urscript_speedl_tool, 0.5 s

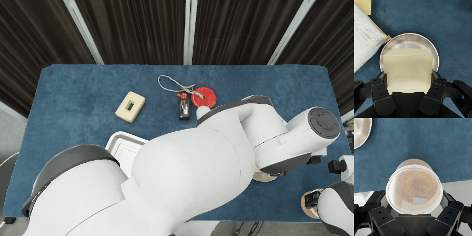R 415 755 18, -2 98 -17, 99 0 -14, 82. L 283 780 169, 0 100 0, -1 0 -100, 62. Camera 859, -1 93 37, 100 1 0

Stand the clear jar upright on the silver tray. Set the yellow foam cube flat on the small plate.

speedl(in_tool([0.001, 0.001, -0.002, 0.00, 0.00, 0.00]), a=5) # right
rq_move(128) # right
speedl(in_tool([-0.001, -0.008, 0.042, 0.00, 0.00, 0.00]), a=5) # left
rq_move(190) # left
